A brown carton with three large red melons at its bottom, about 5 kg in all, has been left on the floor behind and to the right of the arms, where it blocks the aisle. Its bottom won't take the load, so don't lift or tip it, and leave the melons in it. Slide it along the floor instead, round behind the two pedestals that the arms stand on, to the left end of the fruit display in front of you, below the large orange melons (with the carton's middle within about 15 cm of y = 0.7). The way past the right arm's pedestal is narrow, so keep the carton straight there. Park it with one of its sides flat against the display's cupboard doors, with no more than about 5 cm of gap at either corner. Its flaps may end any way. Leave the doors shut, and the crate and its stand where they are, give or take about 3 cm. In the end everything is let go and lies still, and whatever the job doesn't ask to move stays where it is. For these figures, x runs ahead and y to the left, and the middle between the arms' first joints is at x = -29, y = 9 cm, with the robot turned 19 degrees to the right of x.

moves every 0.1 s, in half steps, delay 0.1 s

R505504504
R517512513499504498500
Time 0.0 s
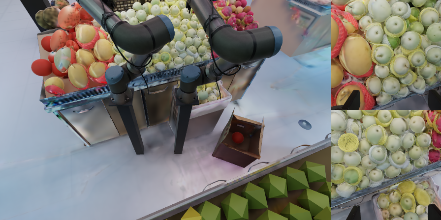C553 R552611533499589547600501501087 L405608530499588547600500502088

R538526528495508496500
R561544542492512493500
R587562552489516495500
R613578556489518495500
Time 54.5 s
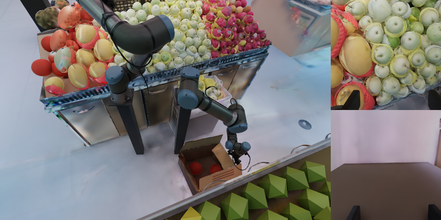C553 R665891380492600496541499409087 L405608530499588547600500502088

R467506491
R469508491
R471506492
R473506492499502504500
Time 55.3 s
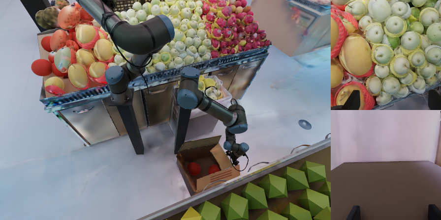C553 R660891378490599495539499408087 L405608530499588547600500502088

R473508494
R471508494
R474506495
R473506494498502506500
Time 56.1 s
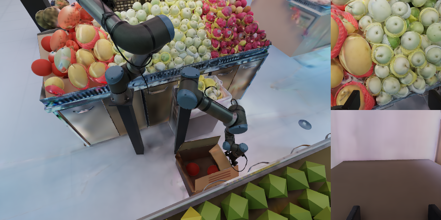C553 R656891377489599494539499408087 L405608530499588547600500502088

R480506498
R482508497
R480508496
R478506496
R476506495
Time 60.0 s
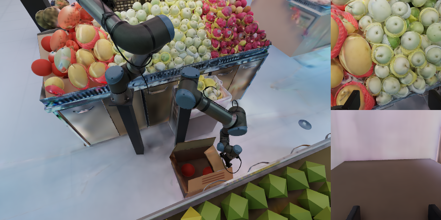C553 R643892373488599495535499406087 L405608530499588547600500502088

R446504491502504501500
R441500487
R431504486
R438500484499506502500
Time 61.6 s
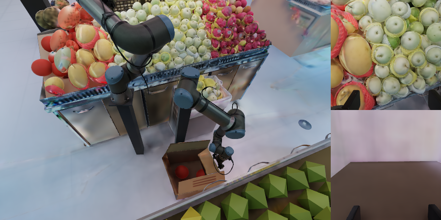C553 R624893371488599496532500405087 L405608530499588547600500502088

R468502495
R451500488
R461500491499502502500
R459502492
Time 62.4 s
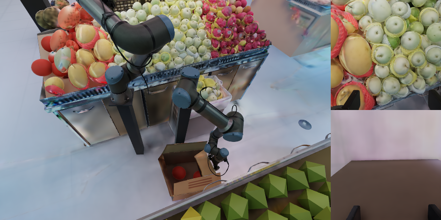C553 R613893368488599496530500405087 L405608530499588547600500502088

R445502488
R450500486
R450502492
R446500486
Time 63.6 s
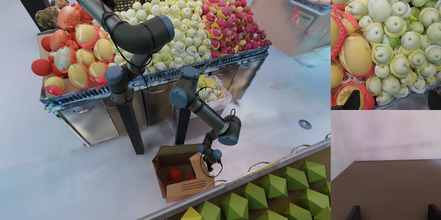C553 R599893365488599496528500404087 L405608530499588547600500502088

R445500488
R445500490
R448502493501502502500
R435498486
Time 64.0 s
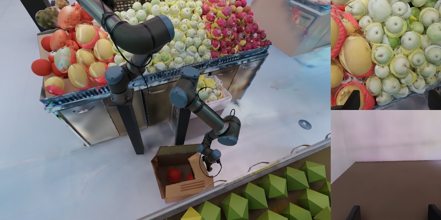C553 R594893365488599496528500404087 L405608530499588547600500502088

R468502497
R469502499
R467504499500502500500
R457502498
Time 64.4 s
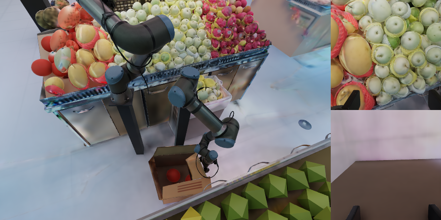C553 R589893363488599497527500404087 L405608530499588547600500502088

R453502497
R467500499
R463502498
R450500492500502500500
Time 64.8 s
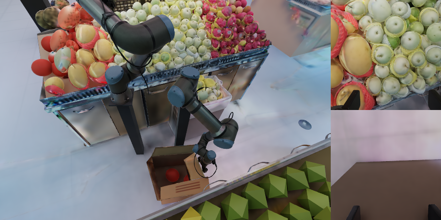C553 R584893363488599497527500404087 L405608530499588547600500502088

R451502498
R437500486
R457502498
R440498485498504501500
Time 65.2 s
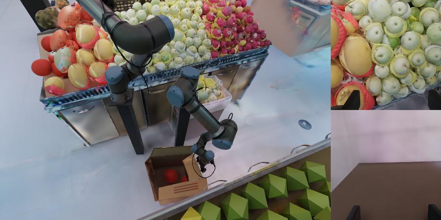C553 R579894363488599497527500404087 L405608530499588547600500502088

R466500501
R461500499
R456502500
R468504501
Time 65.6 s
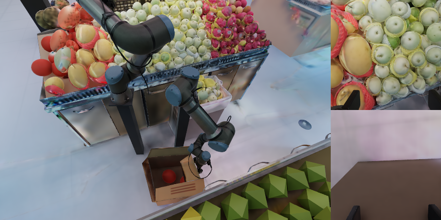C553 R573893362488599497526500403087 L405608530499588547600500502088

R468504501
R451502496
R456500500501502502500
R444502498
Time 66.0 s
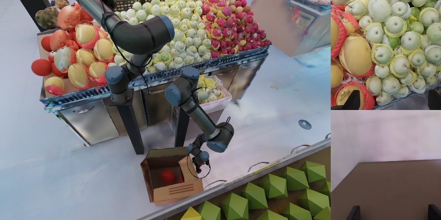C553 R570894362488599497526500403087 L405608530499588547600500502088

R448500493
R462502503
R436500490498504499500
R462500502
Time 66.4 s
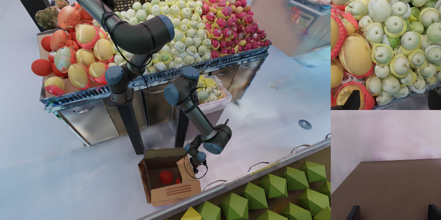C553 R565894362488599497525501403087 L405608530499588547600500502088

R440500491
R500500500
R500500500
R519502507
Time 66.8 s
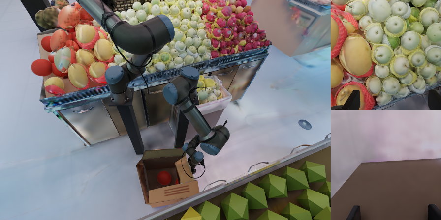C553 R560894362488599497524500403087 L405608530499588547600500502088

R510500501
R505500497
R503500497
R503500497
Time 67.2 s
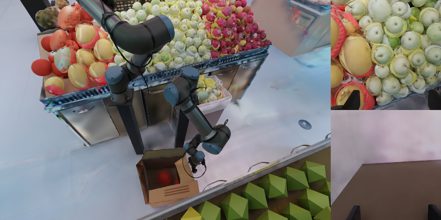C553 R561894362488599497524500403087 L405608530499588547600500502088

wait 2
R506500487500498500500
R509500476
R511500468
R512498466
R512498466501498498500
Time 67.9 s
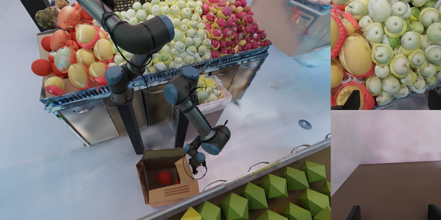C553 R563894359488599497525500403087 L405608530499588547600500502088

R512498464
R512500466
R509500477
R509498477
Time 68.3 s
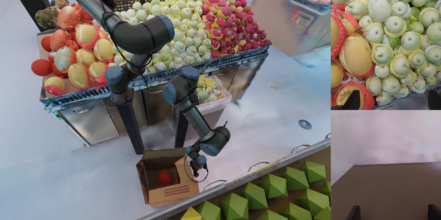C553 R565894353489599497526500403087 L405608530499588547600500502088

R510498474
R512498466500498500500
R512500466
R512498466
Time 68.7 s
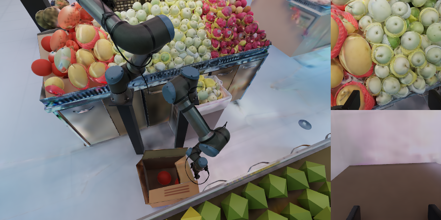C553 R566894349489599497526500404087 L405608530499588547600500502088

R514498465
R512498466
R509498477
R499498487
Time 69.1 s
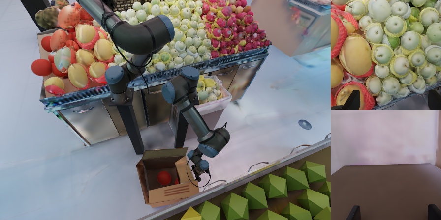C553 R568894343489599497527500404087 L405608530499588547600500502088

R493498494
R487498494
R485498494
R481498494500498500500
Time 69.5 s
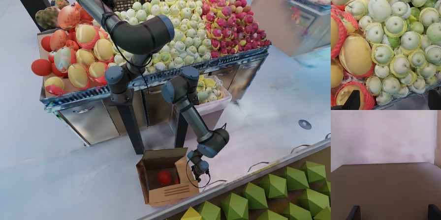C553 R567894342489599497527500404087 L405608530499588547600500502088

R479498494
R474498495
R466500494
R460502495
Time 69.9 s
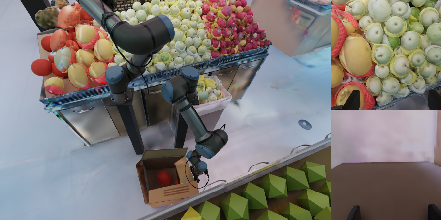C553 R564894341490599497528500404087 L405608530499588547600500502088

R457502496
R448500493
R447502497
R428500490
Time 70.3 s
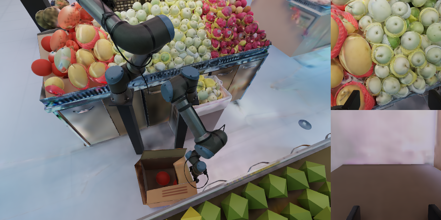C553 R560894340490599497528500404087 L405608530499588547600500502088

R456504500
R442504498
R458504500501500504500
R461502499
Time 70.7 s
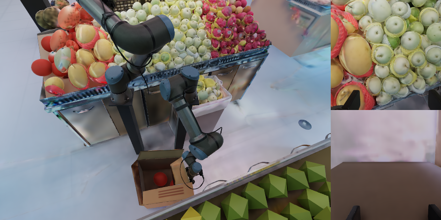C553 R552894339490599497528500404087 L405608530499588547600500502088

R457502498
R442502493
R434502491
R468502503
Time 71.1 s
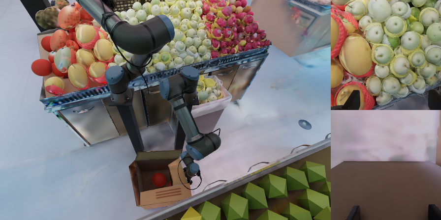C553 R548894337489599497528500404087 L405608530499588547600500502088

R447502503
R439502503
R458502500
R430502496
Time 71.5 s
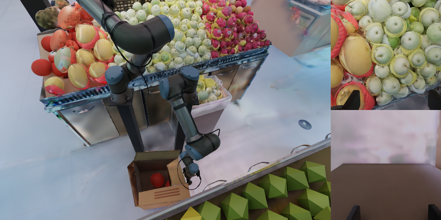C553 R544894337489599497528500404087 L405608530499588547600500502088

R500500500500500500500
R500500500
R535500508
R521500500
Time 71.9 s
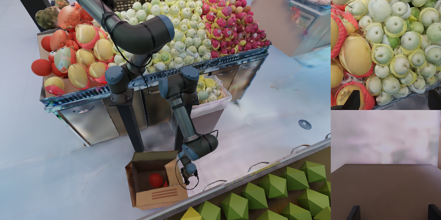C553 R542894337489599497528500404087 L405608530499588547600500502088

R508500500
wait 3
R494500498499504502500
R490498499501508502500
R487498496499506502500
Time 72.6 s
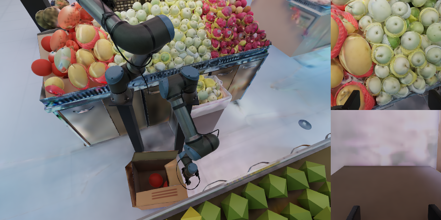C553 R543894337489599497527500404087 L405608530499588547600500502088

R487496494
R485498494
R482500497
R480500496
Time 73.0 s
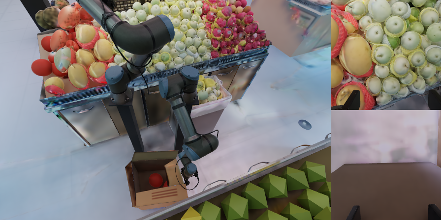C553 R541894337488599497525500403087 L405608530499588547600500502088

R478500496
R473500499
R468500497
R461498499
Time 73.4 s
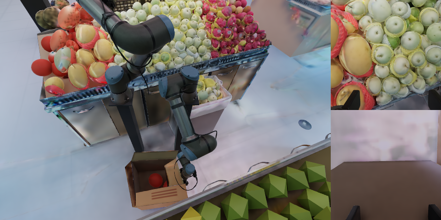C553 R538893336489599497525500403087 L405608530499588547600500502088

R459498498
R463498500
R449498496
R439498495
